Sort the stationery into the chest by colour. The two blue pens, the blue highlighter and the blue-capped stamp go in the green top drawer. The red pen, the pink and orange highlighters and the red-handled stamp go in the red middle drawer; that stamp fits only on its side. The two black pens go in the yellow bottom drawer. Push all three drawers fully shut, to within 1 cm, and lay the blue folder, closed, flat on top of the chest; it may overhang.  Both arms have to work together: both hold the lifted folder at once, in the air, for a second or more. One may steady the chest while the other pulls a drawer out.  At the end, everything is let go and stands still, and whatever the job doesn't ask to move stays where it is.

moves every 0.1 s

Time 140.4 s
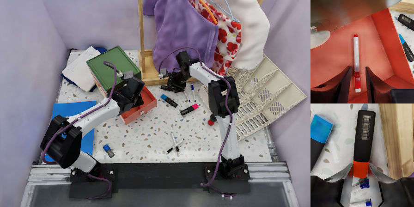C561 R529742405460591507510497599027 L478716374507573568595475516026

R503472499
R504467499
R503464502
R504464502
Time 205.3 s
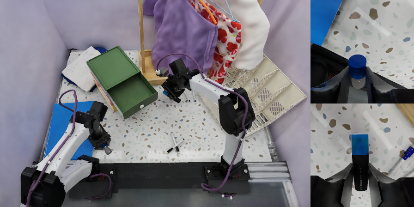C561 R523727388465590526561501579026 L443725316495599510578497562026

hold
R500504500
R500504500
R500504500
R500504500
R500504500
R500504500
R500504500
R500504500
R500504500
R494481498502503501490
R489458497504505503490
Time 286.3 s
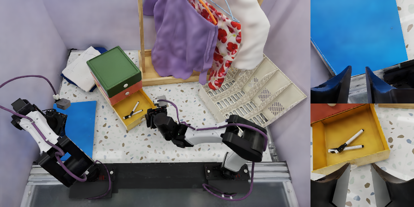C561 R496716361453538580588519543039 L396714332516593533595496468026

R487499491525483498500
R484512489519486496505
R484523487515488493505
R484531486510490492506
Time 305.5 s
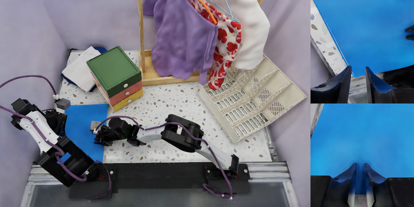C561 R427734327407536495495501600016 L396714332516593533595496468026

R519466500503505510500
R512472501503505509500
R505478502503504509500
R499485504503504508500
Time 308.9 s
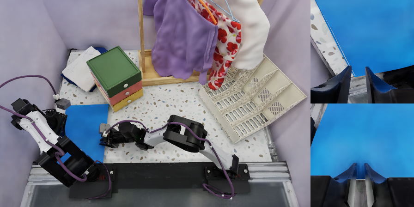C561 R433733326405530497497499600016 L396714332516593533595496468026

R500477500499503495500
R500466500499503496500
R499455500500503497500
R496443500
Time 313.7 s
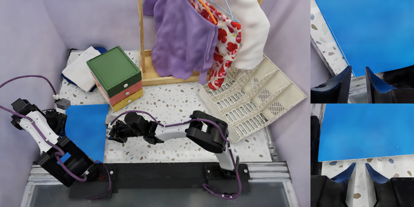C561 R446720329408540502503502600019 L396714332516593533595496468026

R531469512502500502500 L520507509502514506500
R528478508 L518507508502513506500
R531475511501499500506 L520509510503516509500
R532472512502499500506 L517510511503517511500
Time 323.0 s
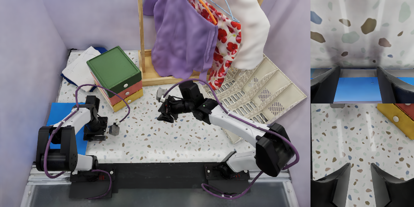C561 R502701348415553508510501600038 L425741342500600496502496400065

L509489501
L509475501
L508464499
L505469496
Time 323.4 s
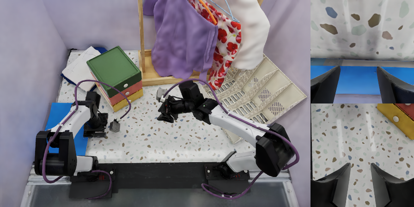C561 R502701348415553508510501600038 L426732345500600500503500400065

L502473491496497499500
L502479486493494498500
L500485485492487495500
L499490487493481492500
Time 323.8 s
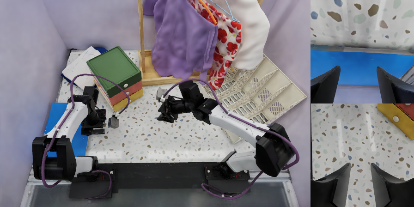C561 R502701348415553508510501600038 L425725344501600498509498400065

L499497486493477490500
L501500486493475488500
L504502488494475487496
L505502489494474487500
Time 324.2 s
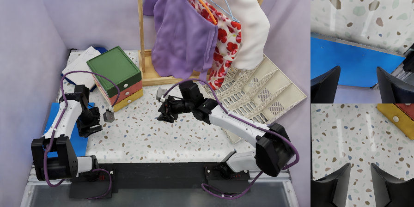C561 R502701348415553508510501600038 L422723340508600496533493406063

L506502490494474487495
L506502491494474486500
L506501493494474486500
L506501493494474485500
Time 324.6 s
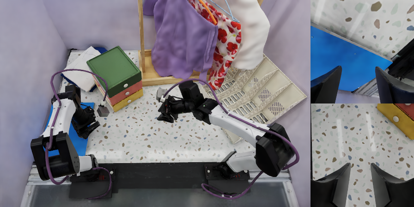C561 R502701348415553508510501600038 L419723337518598496556486418060

L507501494495474486500
L507501494496474485500
L507500494497474485495
L507500495497474485495
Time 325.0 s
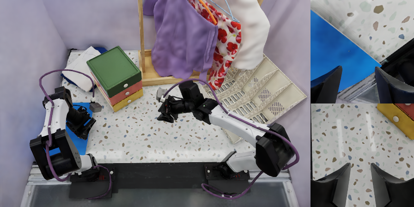C561 R502701348415553508510501600038 L418723334527596499574479436057

L507499497498475485495
L507499498498475485500
L507499499499475486500
L507499500500474486500
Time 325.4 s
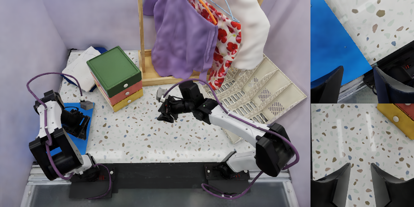C561 R502701348415553508510501600038 L416722331533594505585472455054

L507499501501474486500
L507499500502474486500
R487504497493503501500 L507499500502474486495
R475507494486506503500 L508499500503474486495
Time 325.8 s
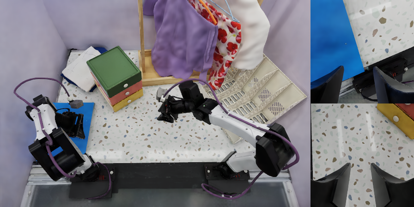C561 R502702348416553508511503599038 L414721330538591516592465481051

R463511493480508505500 L508500501504474486495
R455511491477509506500 L508501501505474486500
R452508492476510507505 L507501503506474487500
R452504494477511509505 L506500505507474488500
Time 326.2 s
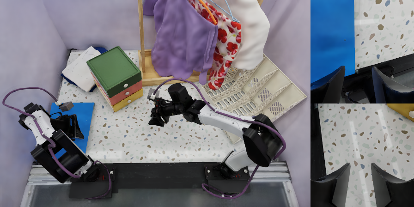C561 R493707345416554503517522596040 L414721327539588527591459503048

R451502494477512510505 L505500507508474489500
R451503494476512510500 L504500507508474490500
R450503493476512509500 L503500508509474490495
R450502493476512510500 L502500508509474490495
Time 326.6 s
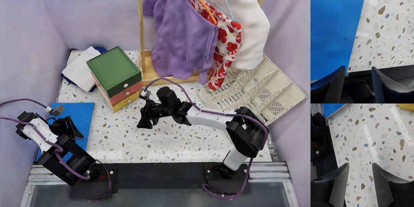C561 R479711343413550500526546585044 L414720325534584541584453528045

R450502493476512510500 L501500509509474490494
R451503492476512510500 L501500509509474490500
R451502493476512510505 L500499510510474490500
R451502492476512510505 L500499510510474491500
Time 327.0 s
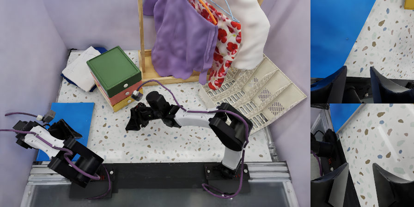C561 R467715340411546498532566568047 L414720325526581553571447547042

R451501491476511510505 L499499509511474491500
R451502491476511510500 L498499509511474491500
R451503491476511510500 L497500507510475491495
R452503491475512510500 L496500505510476491495
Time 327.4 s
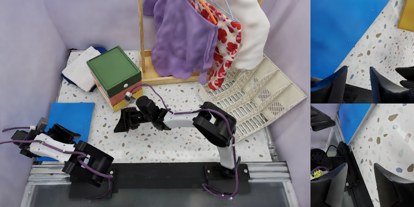C561 R456717338409541497534579551049 L413720324515578561555442560040

R452504490475512510500 L495502500509477491494
R453503490475512510500 L494504496509478491500
R453503490475511510500 L493506491509481491495
R453503490475511510500 L494508487508483490500
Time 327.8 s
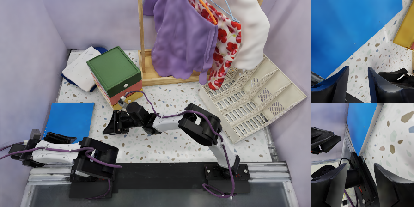C561 R441721335406535498534591524049 L410721319501575566531437571033

R454504490475511510506 L495510482508486489495
R454505489475511509506 L497512478508489489500
R467503491482509507500 L497514473508492490495
R480499494488506506500 L497515470507494492500
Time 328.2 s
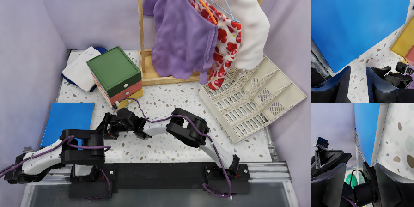C561 R430724333405531500531595502055 L407725310497573568507432573028

R491496497494504505500 L495515468506495494495
R494495499497503505500 L492513469504497496500
R495497498499502504500 L493510476503500499500
R495498498500501503500 L495511480502501499500
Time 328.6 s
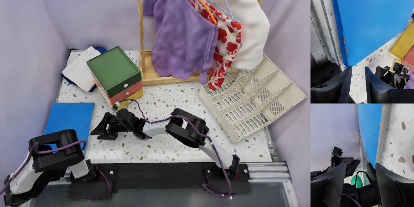C561 R429723333404528501528596497055 L405729301496571570495430571024

R496500497 L497511484502500499500
R497502496 L497511486
R498501496 L498513492
R499499497 L498514497502502502500
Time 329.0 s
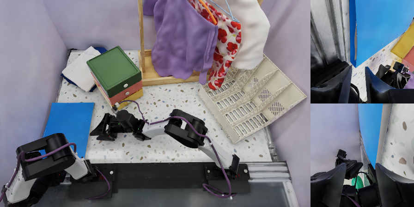C561 R429723333404527501527596497055 L405731297497571570492430571024

L498514501501502503500
L499512502502501502500
L501512504502501502500
L504513506503501500500
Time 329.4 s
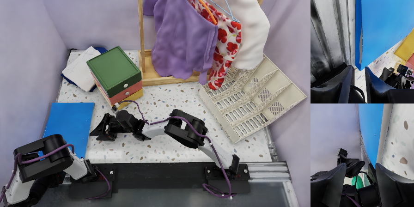C561 R428723332404527501527596497055 L403733295495572569493431572024

L505514507503501500500
L505514507503501500500
L504511507503501500500
L504508506503501500500
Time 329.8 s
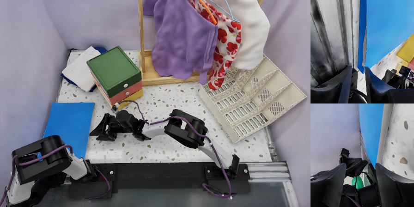C561 R428723332404527501527596497055 L403736295495572569494431572024

L504506506504501499500
L505505507504501499500
L505505507504501499500
L505504507504501500500
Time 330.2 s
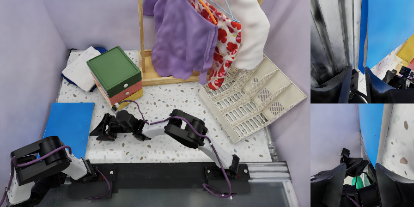C561 R428723332404527501527596497055 L404737296495572569493431572024

L504503506503501500500
L502501505
L499500503
L498499503
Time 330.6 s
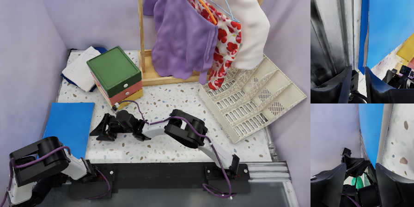C561 R428723332404527501527596497055 L405738296496571570493430571024

L499499503
L499499502
hold
hold
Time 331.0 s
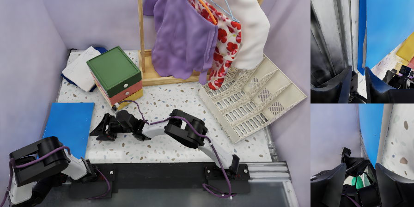C561 R428723332404527501527596497055 L405738297496570571494429570024

hold
L498503504500498500500
L496506507500496501500
L496508511500496500500
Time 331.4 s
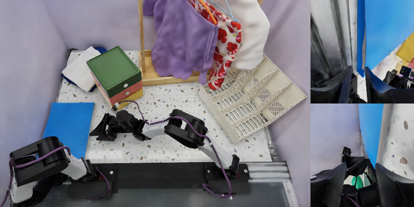C561 R428723332404527501527596497055 L405739299496570572495428569024

L496508512499495500500
L494506511499495500500
L494505510499495500500
L493503510499495501500
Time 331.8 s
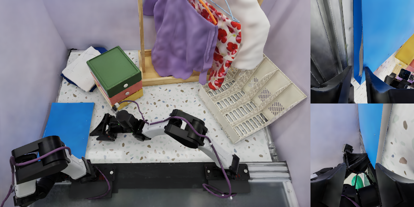C561 R428723332404527501527596497055 L405741303496569572493428569024

L493502510499496501500
L493500511499496501500
L493500511499496501500
L495499507499497501500
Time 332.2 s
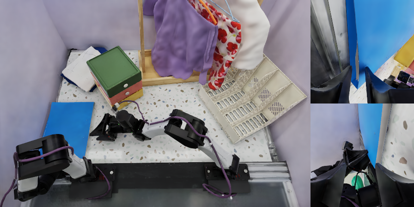C561 R428723332404527501527596497055 L405742306496569572493428569024

L497499503
L497500500499498501500
L497500499
L497500499
L497500499
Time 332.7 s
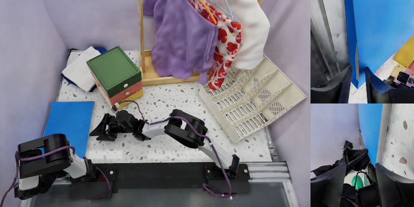C561 R428723332404527501527596497055 L405742307496569572493428569024

L497500499499498501476
L497500499499498501476
L497499499499498500485
L497499499498499500489
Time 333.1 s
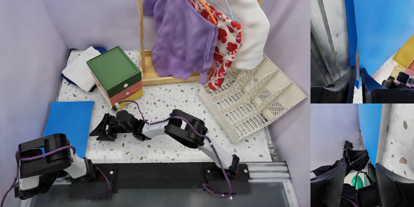C561 R428723332404527501527596497055 L405742307495569572493428569011

L497499498498499500489
L497500498499499500489
L498499499501499499490
L499497500504499498490
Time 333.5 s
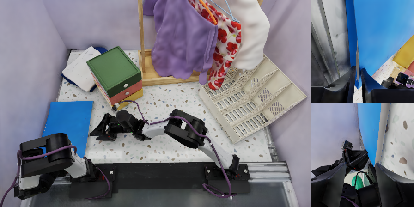C561 R428723332404527501527596497055 L405741307495569572493428569011

L500495501507499497490
L501492503510499496490
L501489504512499496490
L502486505514499495490
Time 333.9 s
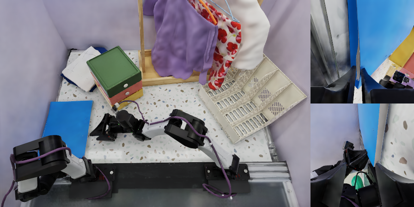C561 R428723332404527501527596497055 L405741308496565576489424565010

L503483507516499495490
L503482508518499495490
L504481509518499495491
L504479509518498495491
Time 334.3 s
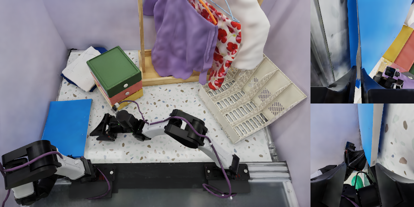C561 R428723332404527501527596497055 L405739309497556583485418555008

L504478509518498495492
L504477509519497494492
L503477509520497494493
L503477508520496494493
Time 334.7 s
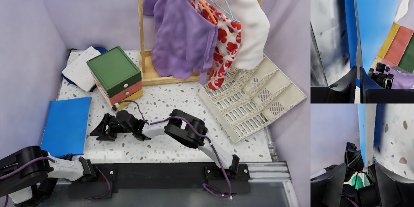C561 R428723332404527501527596497055 L406736311497544590481412543006

L502476508519496494494
L502475508519496494494
L501475508519495494494
L501475508519495493495
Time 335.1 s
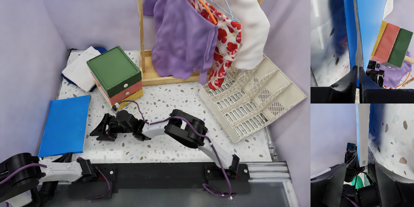C561 R428723332404527501527596497055 L406733313496532595477408530005

L501479506515496494495
L500482504511497496496
L499484502508498497496
L500486502507498497496
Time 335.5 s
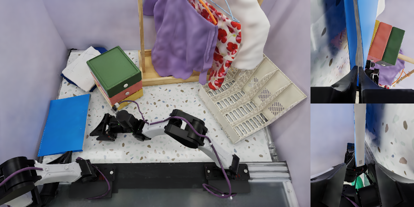C561 R428723332404527501527596497055 L406731315494526596476406524004

L500487501506498496496
L500487501506498496496
L500488501505498496496
L501490501504499496496
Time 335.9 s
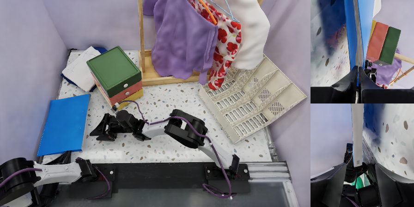C561 R428723332404527501527596497055 L406729315493523597474406521004

L502493502503499497496
L502496501502500498497
L502498501
L502500500
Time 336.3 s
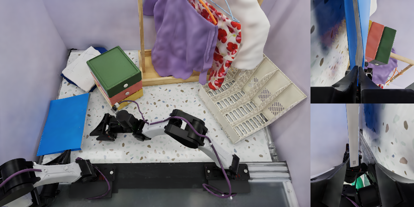C561 R428723332404527501527596497055 L406728315492520598472406518003

hold
L502501500
L501501500
L501501500
L501501500
hold
L501501500
hold
R494501501498499500500
R488501502496497500500
R483501504495496500500
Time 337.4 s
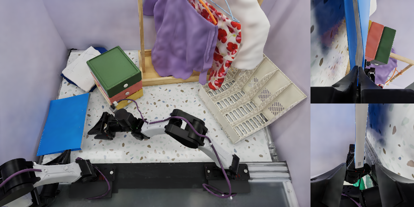C561 R427720333403525501525597498055 L406728315492520598472405517003

R482511504493496499500
R485529504492497495500
R488544504492498492500
R490547504493499491500
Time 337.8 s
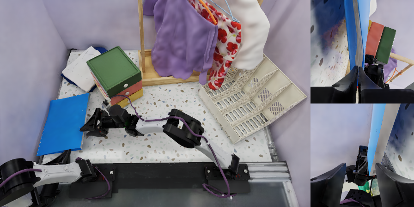C561 R419714334402520498520598499055 L406728315492520598472405517003

R489542503494500492500
R489537502494500493500
R490536501495500494500
R493537500494500493500
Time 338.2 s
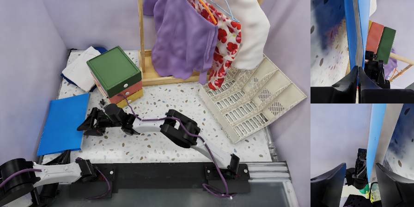C561 R415715335402521496521598498055 L406728315492520598473405518003

R493538499495501493500
R492538501495502494500 L502501500
R490538502496503495500 L504500501
R491537503496503495500 L505499501
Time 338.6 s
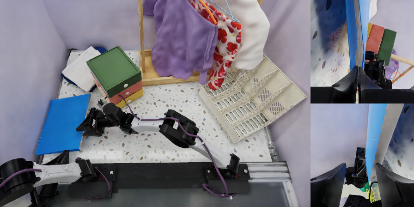C561 R414716335403522493523597497055 L404728315490521597475405518003

R493534503497504496500 L507498501500502497497
R494531503498505497500 L509497501501503496497
R495531503498505497500 L510498501500503495497
R495531503498505498500 L510498501500503495497
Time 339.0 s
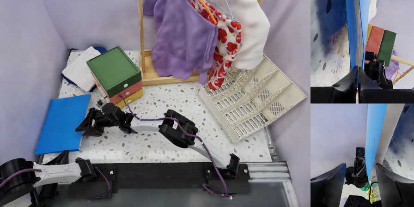C561 R414716335403523493523597496055 L403729315489521597476405517003

R495530503498505498460 L510498502500503495497
R495531503498505497460 L508498501500503496497
R494528503499505498460 L508499500500504497497
R493518504500505501482 L509500500499505499497
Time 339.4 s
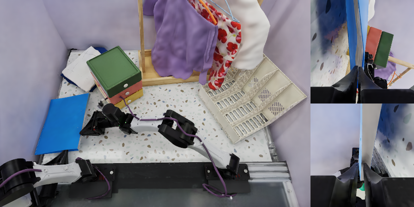C561 R414721335404526492527596495006 L403728315487520597472405516003

R493516504500505501488 L509501500499505499497
R492513504501505502500 L510502500499505500497
R492513504501505502500 L510502500499505500497
R492512504501505502500 L510502499499505500497
